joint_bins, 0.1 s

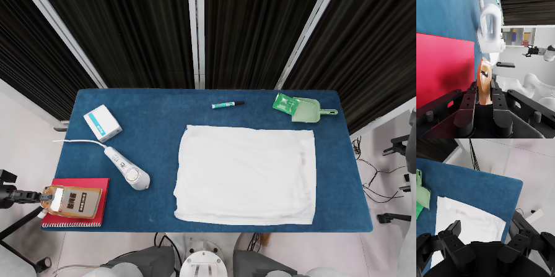R joints -89 -31 49 -140 29 114 -28, 353 -489 296, 2 5 -100, -96 -26 -3, 85. L joints 43 47 25 -105 -38 69 40, 258 523 92, 5 -97 -25, 3 -25 97, 16. Camera 189 -5 858, 38 1 -93, 5 -100 1

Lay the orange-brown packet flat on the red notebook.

127 128 128 128 128 128 128 255 128 129 128 129 128 129 128 0
